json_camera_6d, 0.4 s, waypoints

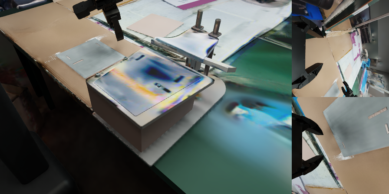R -122 -267 945, 9 47 88, -39 -79 47, 80. L -601 -588 1031, 75 21 63, 37 65 -66, 94. Camera 501, 0 -72 -69
{"right": {"position": [-0.122, -0.267, 0.945], "rotation": [-0.916, 0.387, -0.110, -0.391, -0.792, 0.468], "gripper": 0.080}, "left": {"position": [-0.601, -0.588, 1.031], "rotation": [0.546, -0.728, -0.415, 0.372, 0.654, -0.658], "gripper": 0.094}}

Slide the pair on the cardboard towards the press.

{"right": {"position": [-0.134, -0.263, 0.944], "rotation": [-0.832, 0.490, -0.259, -0.549, -0.663, 0.509], "gripper": 0.090}, "left": {"position": [-0.601, -0.588, 1.031], "rotation": [0.546, -0.728, -0.415, 0.372, 0.654, -0.658], "gripper": 0.094}}
